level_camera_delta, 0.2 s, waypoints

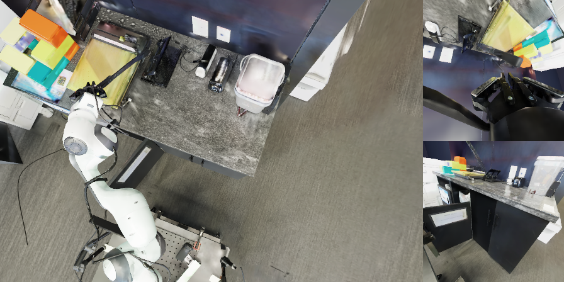R -473 1051 411, -16 58 80, -98 -2 -19, 13. Camera 1833, 0 98 18, 100 0 0

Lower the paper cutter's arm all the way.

R497502505500499501499
